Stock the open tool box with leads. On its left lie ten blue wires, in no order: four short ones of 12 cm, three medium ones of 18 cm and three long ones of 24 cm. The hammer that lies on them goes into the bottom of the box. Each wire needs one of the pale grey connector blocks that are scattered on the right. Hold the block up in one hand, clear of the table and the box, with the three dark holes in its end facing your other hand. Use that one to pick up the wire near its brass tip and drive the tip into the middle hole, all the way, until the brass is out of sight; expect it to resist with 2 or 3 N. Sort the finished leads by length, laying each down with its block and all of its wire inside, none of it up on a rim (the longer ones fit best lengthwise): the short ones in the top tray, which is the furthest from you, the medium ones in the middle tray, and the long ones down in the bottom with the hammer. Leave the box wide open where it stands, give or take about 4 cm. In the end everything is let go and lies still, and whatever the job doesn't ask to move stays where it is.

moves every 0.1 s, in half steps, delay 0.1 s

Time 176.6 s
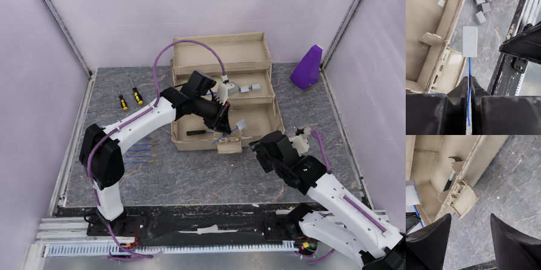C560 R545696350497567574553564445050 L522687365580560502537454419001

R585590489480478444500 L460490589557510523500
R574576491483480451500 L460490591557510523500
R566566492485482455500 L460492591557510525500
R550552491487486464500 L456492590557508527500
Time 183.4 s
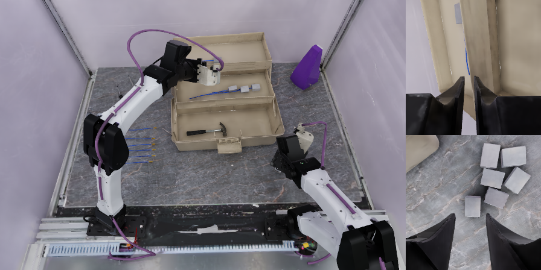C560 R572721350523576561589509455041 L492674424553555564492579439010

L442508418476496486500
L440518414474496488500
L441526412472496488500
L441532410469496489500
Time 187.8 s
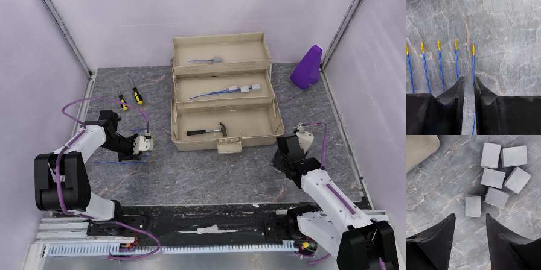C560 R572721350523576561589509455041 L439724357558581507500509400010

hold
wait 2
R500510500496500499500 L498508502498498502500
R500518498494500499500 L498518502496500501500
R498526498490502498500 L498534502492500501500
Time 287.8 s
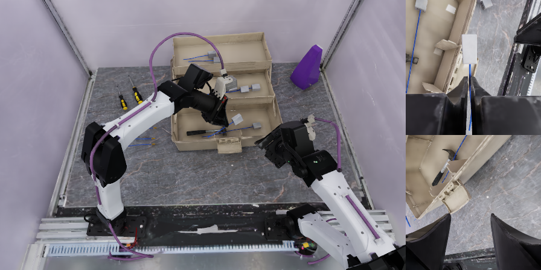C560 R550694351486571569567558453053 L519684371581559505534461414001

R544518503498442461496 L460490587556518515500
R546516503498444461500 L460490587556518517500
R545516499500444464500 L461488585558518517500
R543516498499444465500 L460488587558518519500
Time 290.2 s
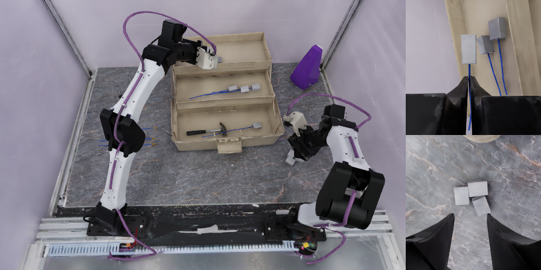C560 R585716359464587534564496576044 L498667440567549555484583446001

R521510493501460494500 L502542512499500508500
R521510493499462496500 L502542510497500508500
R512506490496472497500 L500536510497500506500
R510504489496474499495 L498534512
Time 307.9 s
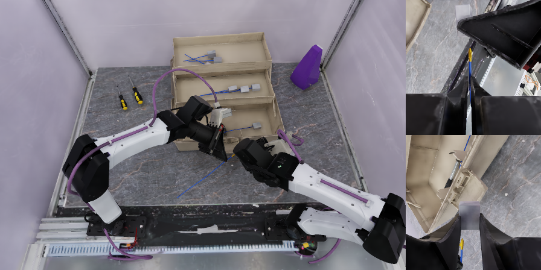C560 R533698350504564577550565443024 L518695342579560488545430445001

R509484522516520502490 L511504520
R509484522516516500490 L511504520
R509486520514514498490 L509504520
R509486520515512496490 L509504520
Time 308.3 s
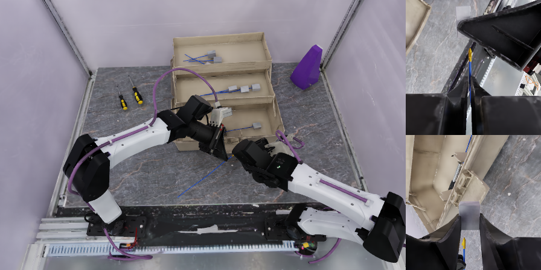C560 R533698351505563577546567442024 L518695342579560489545430445001

R507488517512512498490 L511504520
R505488517512510498490 L511504518
R504486515510506500490 L510500514
R502488510508504501490 L507496509
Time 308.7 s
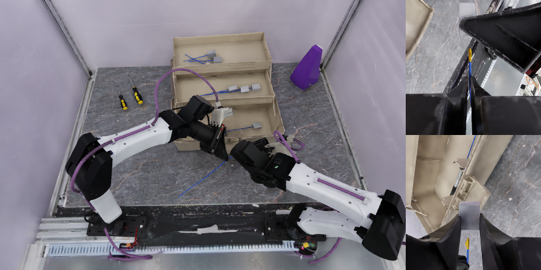C560 R534697352510560579545568443024 L519696343579560489545430445001

R499492506 L505494505
R500496502 L502494502
hold
hold
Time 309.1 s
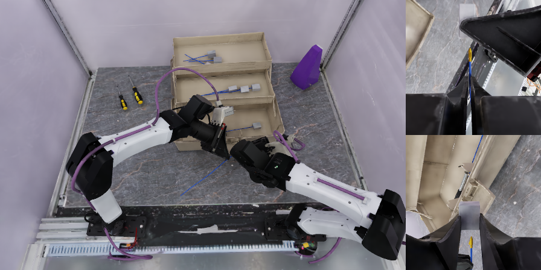C560 R535696353511558581544570444024 L520696344580559490544430444001

hold
L499498506
L498500510
L498500510
L500506510
L503510509
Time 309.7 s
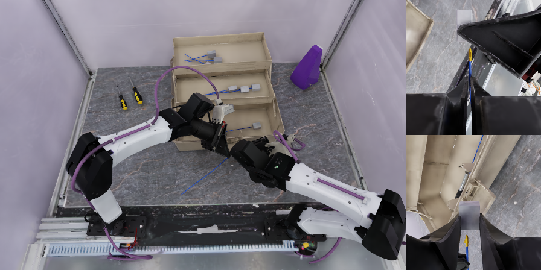C560 R535696353511558581544570444024 L521694345581558491544430443001

L503510505
L500510502
L496510499
L494510497
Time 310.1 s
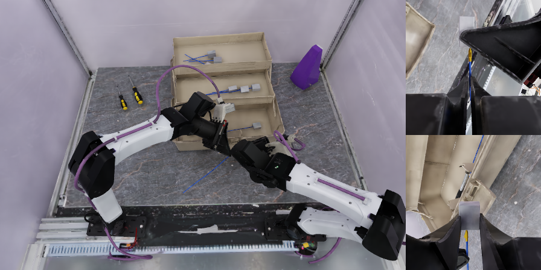C560 R535696353511558581544570444024 L522694346581558491544430443001

L494510497
L494510497
L494508497
L494506497
L497504495
L499502496
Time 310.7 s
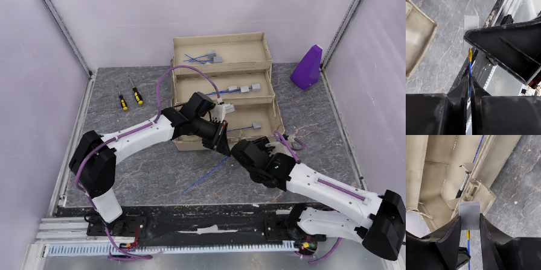C560 R534696353511558581544570444024 L521695346580559491545430444001

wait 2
R496502497
R495502495500496498490
R491502493
R489502492500494498490
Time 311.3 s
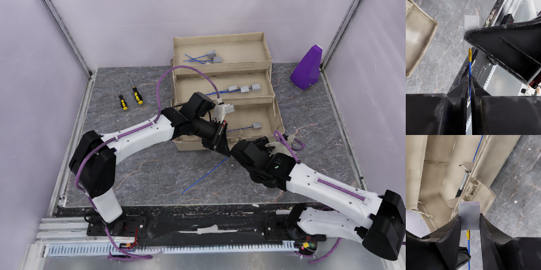C560 R534696353510558581544570444024 L521696346580559491545430444001

R491502493 L504500501
R495502495 L505500505
R496502497 L511500508
R496502497 L514498512
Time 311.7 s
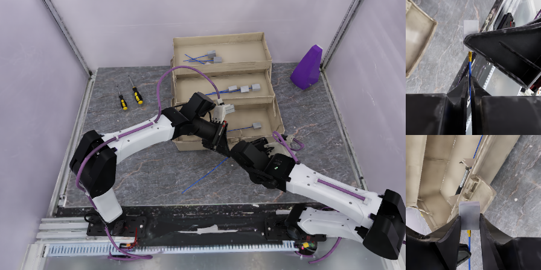C560 R533696352509558581545570445024 L521696346580559489544430445001

R496502497 L516498515
R496500497 L520496517
R494498499 L521496521
R492498499 L519496523506496499500
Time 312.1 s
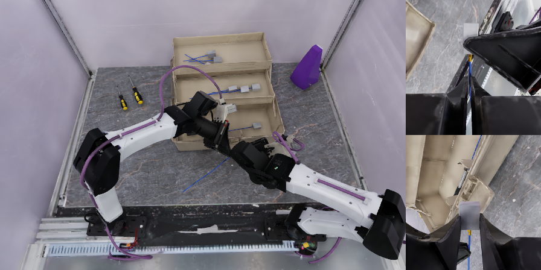C560 R534696352510558581545570444024 L522696346580559487544428446001

R494500499 L515496523506496499500
R492500499 L513496520506496499500
R492500499 L513496520509496497500
R490500498 L511496518509496497500
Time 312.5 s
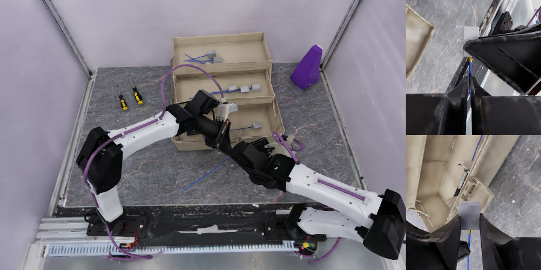C560 R534696352510558581546569445024 L523696346579559486544428447001

R490500498 L511496520509496497500
R492500499 L511496520509496497500
R492500499 L511496520509496497500
R490500498 L510498516509496497500
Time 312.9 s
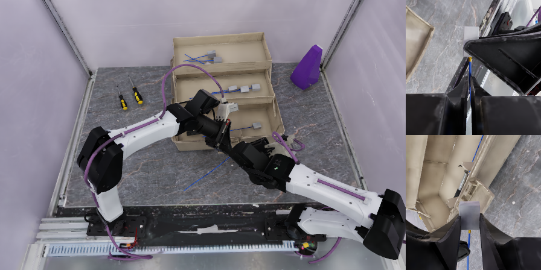C560 R535696352511557581546570445024 L523696347579559486544428447001

R490502498497496504490 L508498515509496497500
R490502498497496504490 L508498515509496497500
R490502498497496504490 L508498515509496497500
R490502498497496504490 L508498515509496497500
R490502498 L506498513506496499500
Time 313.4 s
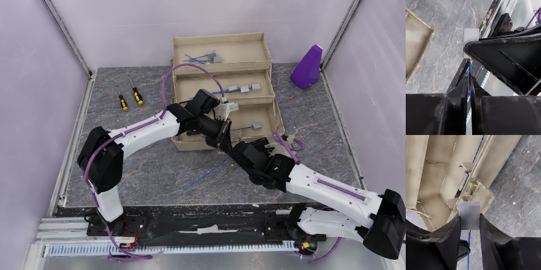C560 R534696352511557582546570445024 L524696348580559487544428446001

R498504498 L501500504
R498502498 L501498504
R498502498 L501498506
R498502498 L501498506
R498502498 L501498504
R498502498 L501498504
R498502498 L501498504
R498502498 L501498504
R498502498 L501498504
R498502498 L501498504
R498502498 L501498504502498500521
R498502498 L501498504502498500521
R498502498 L499498504502498500518
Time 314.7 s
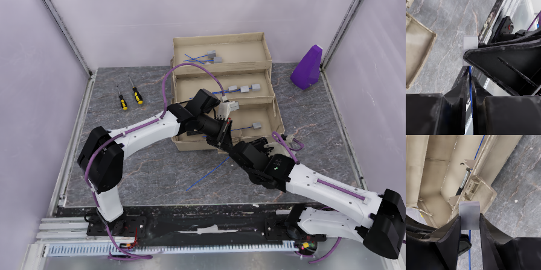C560 R533696352509557582545571446024 L524696349580559490545430444011

R508502499 L498494488494504497500
R508502499 L498490484494504497500
R508502499 L498490484494504497500
R508502499 L498490486494504497500
R508502499 L481468495495506495500
R508502499 L463446504497506493500
R508502499 L459440504497506493500
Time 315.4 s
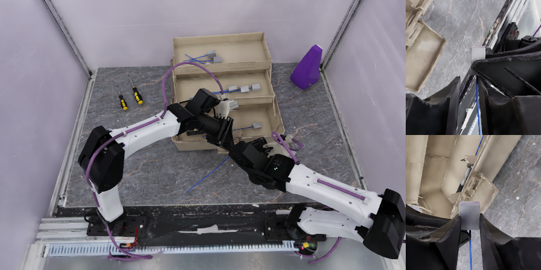C560 R532696352507558581545571446024 L524696351580560493547432444021

R510502502 L435448502502508498500
R514502502501504494490 L414468491505512505500
R517500507503506494490 L403494475502514512500
R527498522495512493490 L390516477507516519500
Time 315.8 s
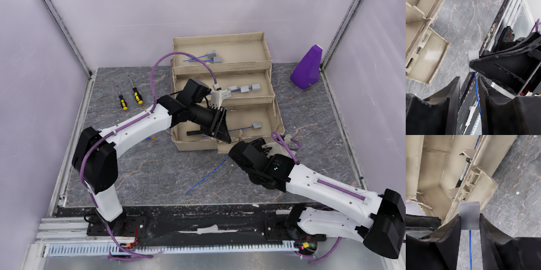C560 R531696351504560580545570445024 L519688357583556496543433439021

R537494538487516494490 L384532476510518524500
R538494544481516495490 L387542472510518526500
R543496551472518496490 L383546472512520528500
R543502551464518497490 L381546474514520528500
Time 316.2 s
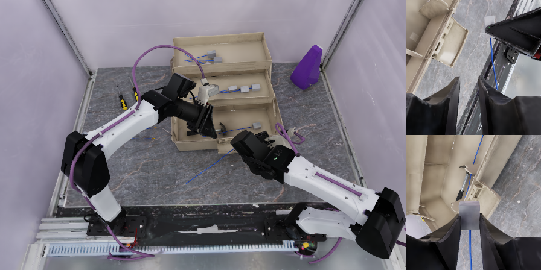C560 R535695357512564576541567438024 L507687361580559500542443430021

R548504558458520496490 L378546475516522531500
R550508558456522495490 L374546477516522531500
R551510552454522495490 L376548477516524531500
R551510548454524495490 L377552473514524530500
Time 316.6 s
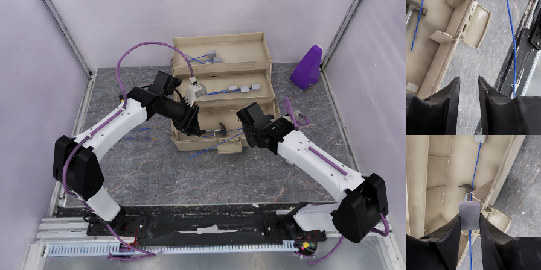C560 R541693369521575562532555423024 L494689365576564505541458419021

R556510547455526493490 L379556471512526530500
R558510545455528493490 L383558470510526528500
R560512544455532491490 L389560471506526527500
R562514542455534489490 L391564469504526525500
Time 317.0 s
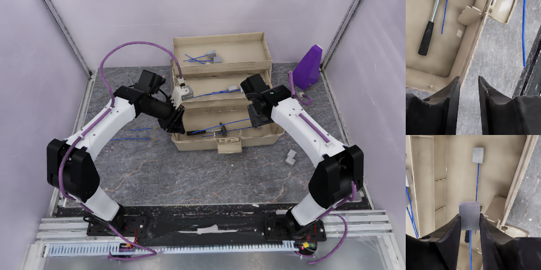C560 R548692381530584544521539410024 L480692369571570510537474411021

R559538527459532488490 L395570470502526525500
R555562512464528486490 L398578468498528524500
R545566495470522487490 L414572465495526521500
R534572491479516491490 L418576467493526519500
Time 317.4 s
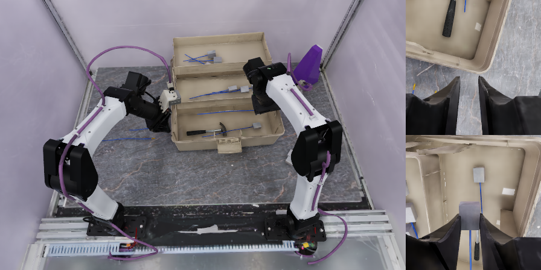C560 R554698390539589526511523403024 L467697374567573514531489406021

R525572496489512494490 L420586467491526519500
R521566495495510495490 L425586464485522516500
R521580497497508495490 L426588468487522516496
R518588503499508496490 L430588471490524515500
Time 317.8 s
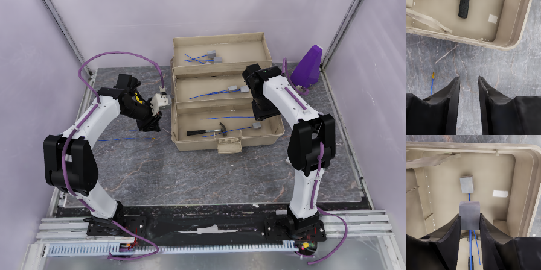C560 R556708389541589518510515402024 L456705379563576515523500403021

R517584505498508498490 L438582470490522513500
R517588507498508498490 L435584476490524511500
R517592507501508496490 L434582482492526511500
R516578502501506496490 L445572475491522509500
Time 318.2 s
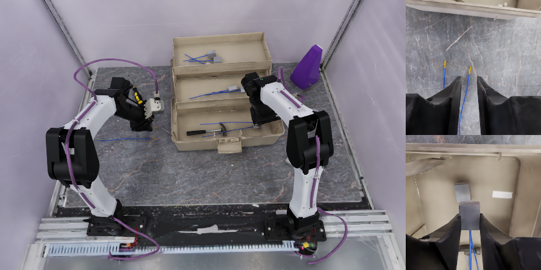C560 R556717390541589517509515402024 L448712384560578515516506402018

R516568500499506496490 L449564476491522509500
R516554502501506496490 L455556477493522507500
R516542498501506496490 L464550472489520506500
R519538493499506496490 L469544467485516504500
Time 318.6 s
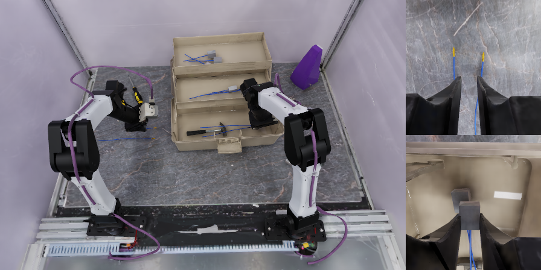C560 R556725391541589518509516402024 L440719387558580514508512401018

R517510493499506496514 L484528461484512502500
R517484497501506496507 L493516456482508501500
R517454493501506496506 L497514453480506501500
R515424494502506498500 L497514453478504501500
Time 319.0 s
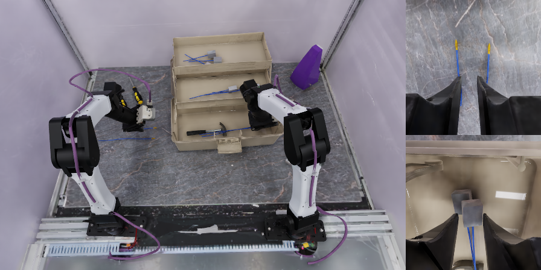C560 R555726392541589519508517402032 L438722389558581514503515401018

R513404492504506499500 L497514451478504499500
R515390482502506498500 L498516449478502499500
R516384474500506498500 L500516449476502498500
R517384468499506496500 L499514451478500499500
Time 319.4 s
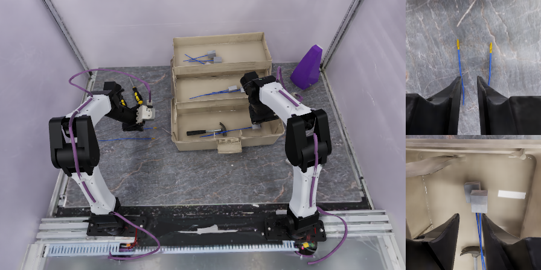C560 R555716394540589521508519402030 L437722389557581514502515401018

R523388459499504494500 L501514454478500499500
R530392450497502491500 L502510462482500499500
R531400446498500490500 L501506470486500500500
R541432431500494486500 L501506478490500498500
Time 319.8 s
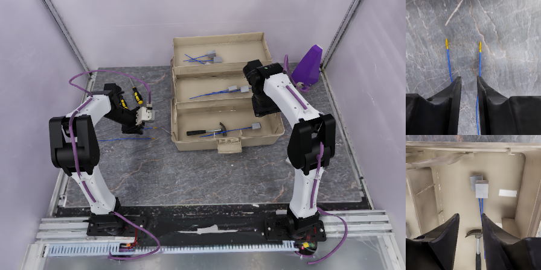C560 R556701392540589522508520402030 L437723386558581508502509400018

R552466415501486480500 L502504486
R560498400500482474500 L501504494
R561506406504478472500 L501504496
R558508424512476472500
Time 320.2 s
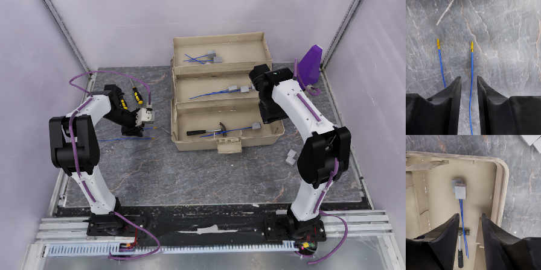C560 R561696379544587522515517403030 L437724384558581506502506400018

R559510432514476472500
R564514437517474470500
R568516442517472470500 L501498504
R564518453514474472500 L501498504
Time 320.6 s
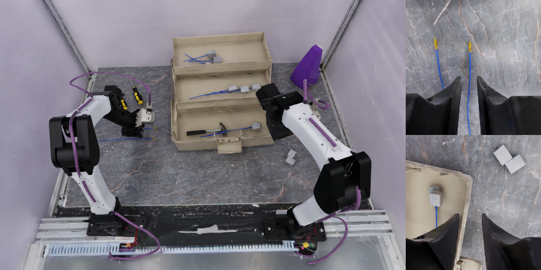C560 R568699366548582531528519406030 L437724383558581505502505400018

R566526464513470470500 L501498504
R569532472513468470500 L501498504
R568548482509460467500 L501498504
R563552496509456469500 L501498504
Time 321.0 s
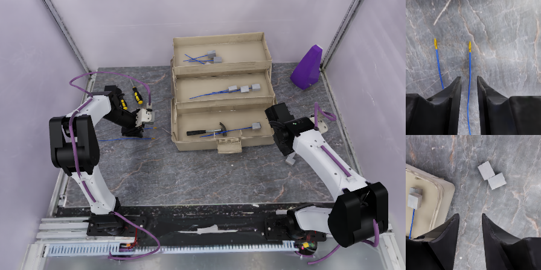C560 R575704358549576543545519413030 L437724383558581505502505400018

R549548522511452469505 L501498504
R539546534510454471505 L501498504
R524534538510460477500
R516526539509464481500
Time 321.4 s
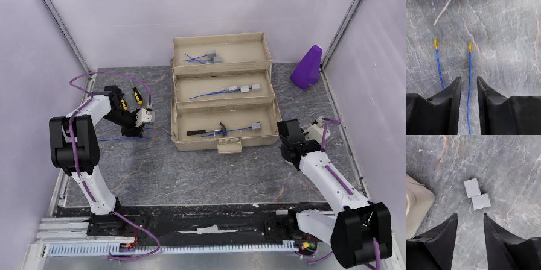C560 R583713357548569554566512426035 L437724383558581505502505400018

R513518536510470485500
R514518530510474487500
R513520522508478489500
R511520518507482491500
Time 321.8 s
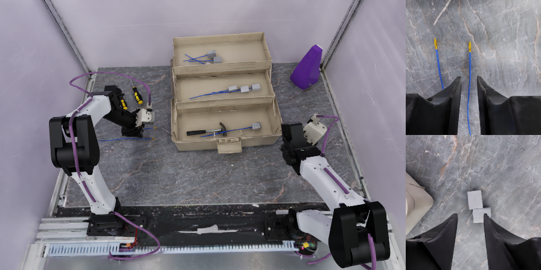C560 R584715361545565561575510435035 L437724383558581505502505400018

R508516513507488493500
R508516513505490495500
R508518513505490495500
R510522512505488493500
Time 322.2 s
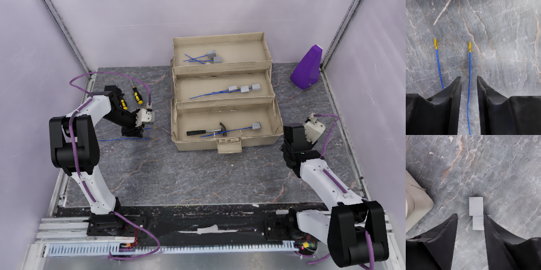C560 R585716363543562566580508440035 L437724383558581505502505400018

R509522505503492494500
R508516503503494496500
R506510503
R506510501
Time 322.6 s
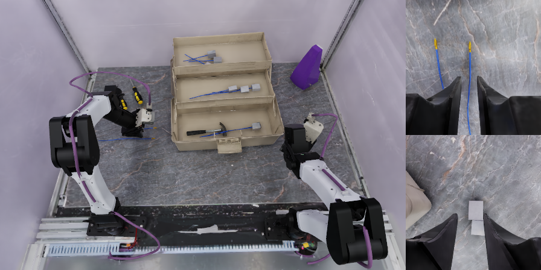C560 R585718364541561568583506444035 L437724383558581505502505400018

R506512499
R506512499
R507512497
R502508498
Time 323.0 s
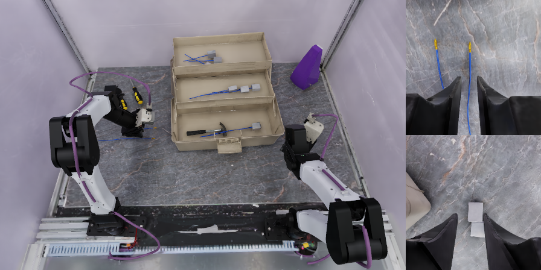C560 R586719364541560568583506444035 L437724383558581505502505400018

hold
hold
hold
hold
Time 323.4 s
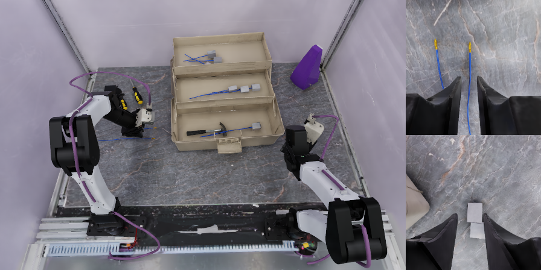C560 R586719365541560569583507444035 L437724383558581505502505400018

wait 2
R500510498493498503500 L500508502
R502516498487494504500 L500516502498500502500
R503530496477488507506 L499532504494500501500
R502536498468480509506 L500546502492500501500
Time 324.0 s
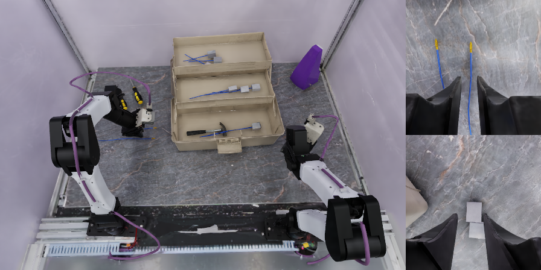C560 R587721364540563567583506445036 L437725383558581505502505400018

R500530502470478510505 L497544504492500501500
R495518507476478509500 L497536506
R492500511487484506500 L497518504
R490490511493488503500 L499508504
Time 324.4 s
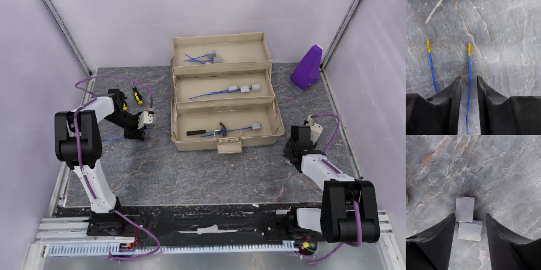C560 R588729362533574559587501450041 L437731384558581501502500400018

R494484511498492502500 L500504502
R498482512
R498482512 L498504498
R500482512 L498504498
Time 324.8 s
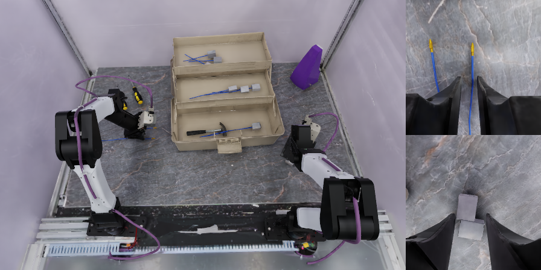C560 R587730362530576558588501453041 L437732384558581502502502400018

R500488512 L499508496496500501500
R501500506498500502500 L499510496
R500516500494500501500 L499512496
R500528498492502501500 L498512498
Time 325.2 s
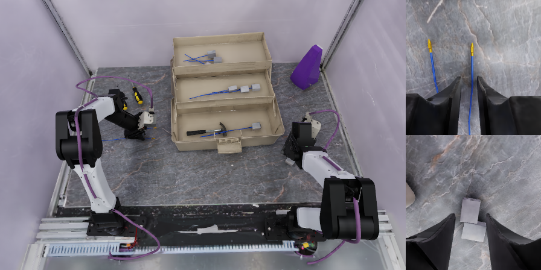C560 R587728364529576559589501454041 L437733384558581502502501400018

R500528500492500501500 L498512500498498500500
R499524504494500499500 L498514500
R501514508 L498514498496500501500
R500504512 L501514496
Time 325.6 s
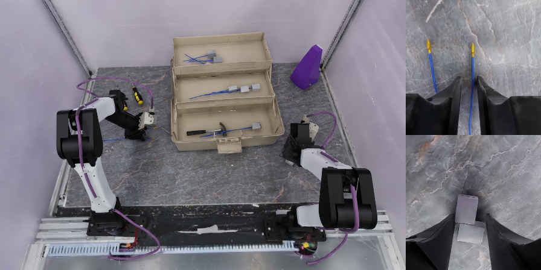C560 R587733362529580553589498454041 L437734385558581501502500400018

R500496514506502499460 L499514496496500501483
R500496512506502499460 L499514496496500501483
R500496512506502499470 L496512497496500501490
R502496510506502499469 L498512500
